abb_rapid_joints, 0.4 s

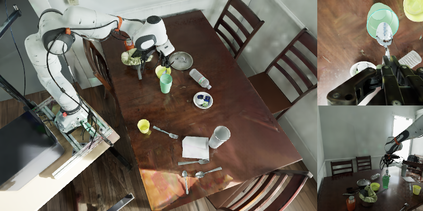R joints 0 8 -24 -117 -3 137 34, 566 -272 293, 14 -19 -97, 82 58 1, 9. Camera -47 -800 1296, 33 32 -89, 71 -71 1
MoveAbsJ [-0.4,8.0,-24.3,-117.2,-3.4,136.7,34.1], vmax, fine, tool0;
g_MoveTo 8.6;

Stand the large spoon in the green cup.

MoveAbsJ [-0.5,15.0,-23.9,-117.5,-3.4,145.2,36.3], vmax, fine, tool0;
g_MoveTo 0.0;
